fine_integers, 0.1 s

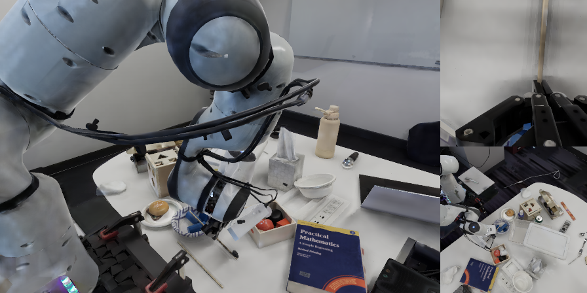R 406 -1 36, 0 30 -95, -100 -1 0, 4. Camera -17 -461 649, 63 64 -44, 70 -71 -2
40628,-68,3601,-20716,20439,3184,381

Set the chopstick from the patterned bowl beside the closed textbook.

40557,-159,3849,-20741,20477,3206,27
